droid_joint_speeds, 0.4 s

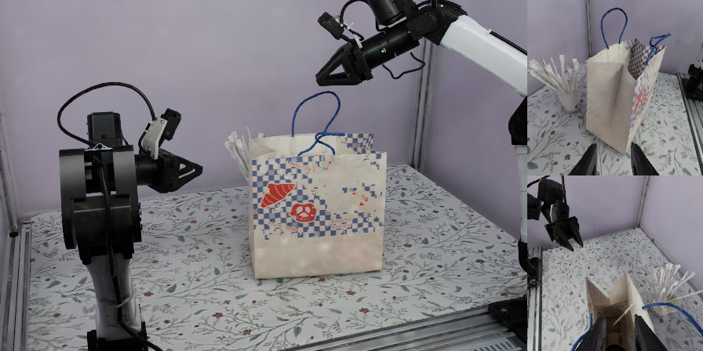R joints 36 102 127 -58 -28 -18, 321 -60 418, 33 81 -48, 93 -36 2, 24. L joints -5 70 49 -8 65 21, 293 218 271, 29 -93 -21, -95 -31 8, 28. Camera -772 430 721, 87 -29 -40, -32 -95 0

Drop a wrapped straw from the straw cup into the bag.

[0.00, -0.02, -0.04, 0.03, -0.01, 0.00, 0.73, 0.00, 0.00, 0.00, 0.00, 0.00, 0.00, 0.69]
